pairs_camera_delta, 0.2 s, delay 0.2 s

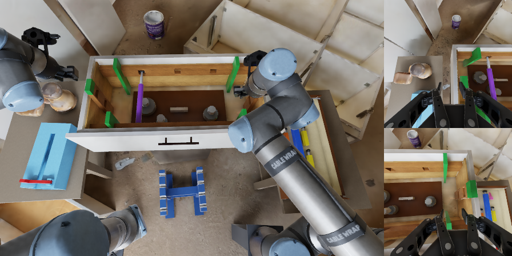R 218 -127 762, 6 7 100, 100 -3 -6, 52. L -460 -186 731, -4 2 100, 100 -3 4, 51. Camera 1476, 2 -37 -93

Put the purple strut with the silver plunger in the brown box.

R: position x=-185 y=-41 z=+36 rotation rx=+5.6 ry=-1.1 rz=-0.3 grip=-1 | L: position x=+0 y=+0 z=+0 grip=+1
